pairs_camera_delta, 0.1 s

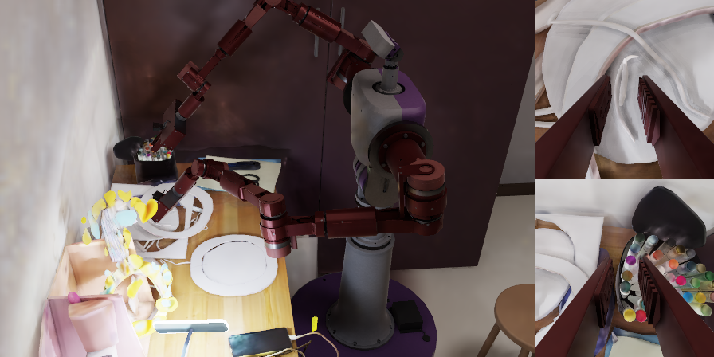R -387 -113 2077, -63 58 52, -7 -71 70, 21. L -362 123 1986, -52 52 68, 44 -51 74, 21. Camera 1272, 0 -83 -56

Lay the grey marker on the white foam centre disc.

R: position x=-1 y=-2 z=-1 rotation rx=-0.2 ry=+0.2 rz=-0.3 grip=+1 | L: position x=+2 y=-9 z=-8 rotation rx=+0.1 ry=-0.3 rz=-0.1 grip=-1
